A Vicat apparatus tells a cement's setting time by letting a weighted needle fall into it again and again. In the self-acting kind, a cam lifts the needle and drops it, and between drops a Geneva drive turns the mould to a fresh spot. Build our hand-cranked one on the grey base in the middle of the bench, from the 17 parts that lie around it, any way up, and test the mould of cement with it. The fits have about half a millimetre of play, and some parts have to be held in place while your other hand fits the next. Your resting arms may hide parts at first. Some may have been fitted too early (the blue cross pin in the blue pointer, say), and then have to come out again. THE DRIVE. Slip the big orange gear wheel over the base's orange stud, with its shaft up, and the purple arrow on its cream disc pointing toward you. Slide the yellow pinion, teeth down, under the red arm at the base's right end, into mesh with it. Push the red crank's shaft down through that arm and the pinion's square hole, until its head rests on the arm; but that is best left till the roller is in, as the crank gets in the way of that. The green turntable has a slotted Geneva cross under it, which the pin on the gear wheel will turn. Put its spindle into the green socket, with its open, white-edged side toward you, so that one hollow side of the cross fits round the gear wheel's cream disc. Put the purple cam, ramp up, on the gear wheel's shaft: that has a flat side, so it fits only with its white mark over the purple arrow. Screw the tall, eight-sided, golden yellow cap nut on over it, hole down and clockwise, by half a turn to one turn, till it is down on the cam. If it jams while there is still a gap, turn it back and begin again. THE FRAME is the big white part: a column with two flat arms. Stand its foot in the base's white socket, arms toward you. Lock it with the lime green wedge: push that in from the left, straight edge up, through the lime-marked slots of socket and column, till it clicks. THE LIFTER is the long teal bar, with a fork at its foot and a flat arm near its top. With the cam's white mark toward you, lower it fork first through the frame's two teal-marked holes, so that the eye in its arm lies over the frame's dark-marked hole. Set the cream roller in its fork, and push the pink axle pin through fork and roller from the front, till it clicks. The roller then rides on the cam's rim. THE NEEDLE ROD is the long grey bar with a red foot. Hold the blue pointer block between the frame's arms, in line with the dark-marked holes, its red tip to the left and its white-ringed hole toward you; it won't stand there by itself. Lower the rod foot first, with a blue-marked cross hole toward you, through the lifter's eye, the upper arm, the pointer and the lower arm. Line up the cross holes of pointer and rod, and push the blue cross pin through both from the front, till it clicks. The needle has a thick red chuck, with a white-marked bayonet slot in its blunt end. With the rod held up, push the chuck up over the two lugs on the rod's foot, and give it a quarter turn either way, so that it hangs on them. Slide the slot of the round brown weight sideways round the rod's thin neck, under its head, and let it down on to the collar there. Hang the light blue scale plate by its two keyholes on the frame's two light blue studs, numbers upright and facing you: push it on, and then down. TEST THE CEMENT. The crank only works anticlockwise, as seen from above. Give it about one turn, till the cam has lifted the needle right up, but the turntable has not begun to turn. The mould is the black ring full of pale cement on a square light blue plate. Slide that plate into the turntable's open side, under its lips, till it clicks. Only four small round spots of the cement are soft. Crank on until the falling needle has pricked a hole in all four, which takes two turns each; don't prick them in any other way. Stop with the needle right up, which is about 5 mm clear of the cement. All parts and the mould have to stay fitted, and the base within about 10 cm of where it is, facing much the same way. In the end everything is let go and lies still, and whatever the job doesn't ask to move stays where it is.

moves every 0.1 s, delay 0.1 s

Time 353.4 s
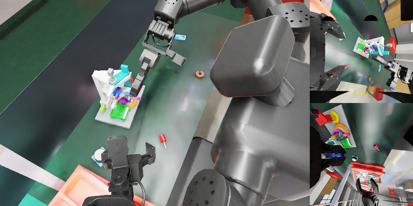C558 R480675372457570442480430431012e578607440 L480674321492572569599499513108e498596197

R500499501
R498500501
R497500501
R498500501
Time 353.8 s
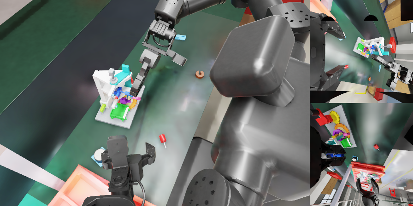C558 R480675372457569442480430431012e579607440 L480674321492572569599499513108e498596197

R499499501
R499499502
R499499501
hold
R498499501
R497499501
R498499501
hold
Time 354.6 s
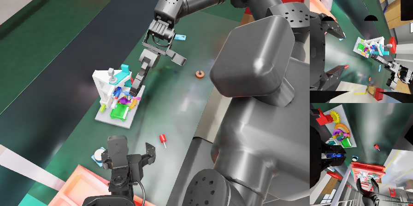C558 R480675372457569442480430431012e578607440 L480674321492572569599499513108e498596197

hold
hold
R499500501
R498500501
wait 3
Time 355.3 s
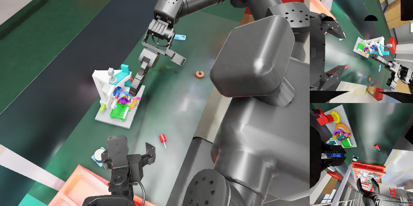C558 R479674372457569442480430431012e578607440 L480674321492572569599499513108e498596197

hold
R497501501
R494500501
R495500502
R496500501
R496500501
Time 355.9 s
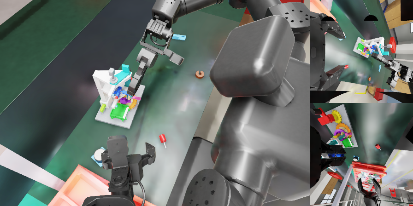C558 R477675373456569443479430431012e576607440 L480674321492572569599499513108e498596197

R495500501
R495500501
R497500501
hold
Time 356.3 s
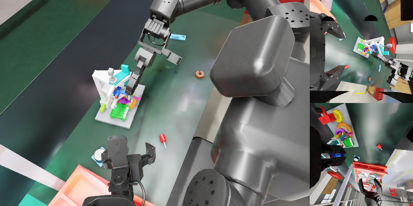C558 R475674374457569442480430431012e575607439 L480674321492572569599499513108e498596197

hold
hold
R498500501
R496499502500501501490
R496500502
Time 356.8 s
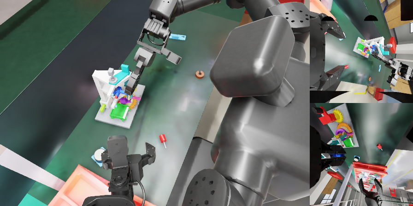C558 R475674373457569442480430431012e574607439 L480674321492572569599499513108e498596197

R497500502
R498500503
R498500503
R497500503
R498500503
R498500503
R498500503
R498500503
R498500503
R498500503
R498500503
R498500503
R500500501
R503501499500500500490
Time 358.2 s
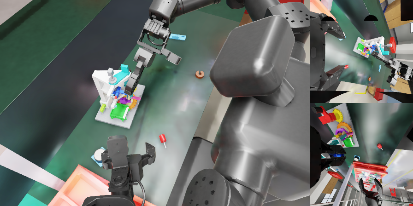C558 R475674373456569442480430432012e575607439 L480674321492572569599499513108e498596197

R505502498
R507502497500499499490
R506502497
R504501497
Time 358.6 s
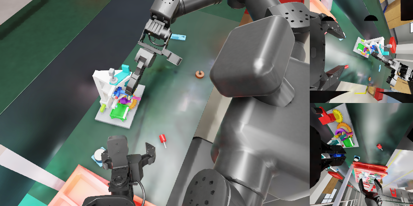C558 R475675373456569443480430431012e575607440 L480674321492572569599499513108e498596197

R504501497
R504501497
R504501497
R504501497
R503501498
R503501498
R502501498
R502501498
R502501499
R502501499
R502501499
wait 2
R502501498
R504501497500499499490
R503501498
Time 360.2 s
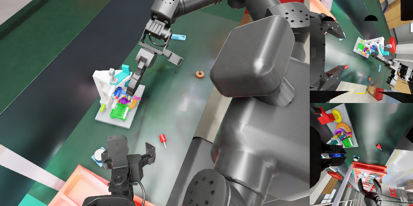C558 R477675373457569442480430431012e576607440 L480674321492572569599499513108e498596197

hold
hold
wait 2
R496499502
R494498504500501501490
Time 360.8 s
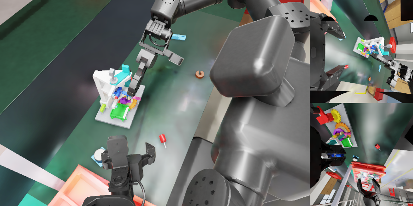C558 R477675372458570442480430431012e575607440 L480674321492572569599499513108e498596197

R493497505
R492497506
R490497507
R488496507501502502490
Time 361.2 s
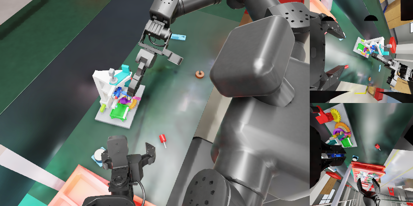C558 R477675372459569441480430432012e574608439 L480674321492572569599499513108e498596197

R490497507501503502490
R492497507501502502490
R493497506
R493497507
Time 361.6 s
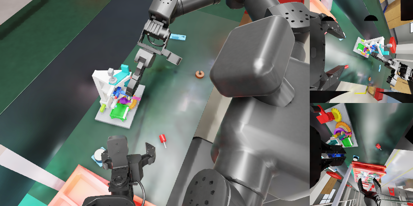C558 R476675372458569441480430432012e574608439 L480674321492572569599499513108e498596197

R493497506
R493497506
R494497506
R495498505
R495498505
R495498505
R495498504
R495498504
R495498505
R495498505
R495498504
R495498504
R495498505
R494497506
R493496508501503502490
R493497508501503502490
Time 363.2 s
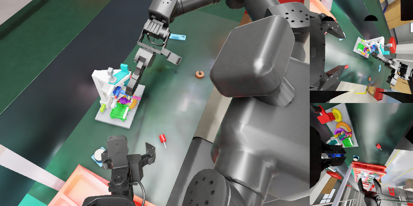C558 R476675373457569441480430432012e574607439 L480674321492572569599499513108e498596197

R494497508501502502490
R493497507
R493496507
R494496506
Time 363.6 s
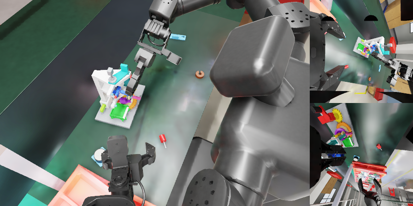C558 R476675373457569442481430431012e574607439 L480674321492572569599499513108e498596197

R494497506
R493497506
R493497506
R494497506
R494497506
R493497506
R493497506
R494497506
R494497506
R494497506
R493497506
R493497506
R494497506
R494497506
R497498504
R501498502
R505499501500501500490
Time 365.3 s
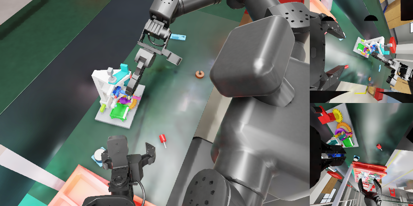C558 R476675373456569443480430431012e575607439 L480674321492572569599499513108e498596197

R507499499
R506499498
R501499499
R498499500
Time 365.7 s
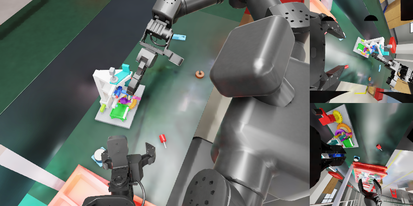C558 R477675373455569443480430431012e576607440 L480674321492572569599499513108e498596197

R496499500
R494499501
R495499501
R497500502
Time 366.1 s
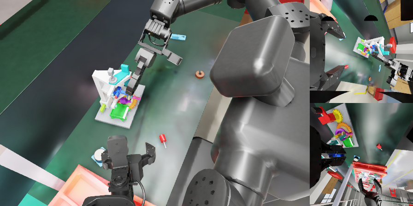C558 R476675373456569442480430431012e575607439 L480674321492572569599499513108e498596197

R498500502
R498500502
R498500502
R498500502
R498500502
R498500502
R498500502
R498500502
R498500502
R498500502
R498500502
R498500502
R496499504
R495498506
R495498505
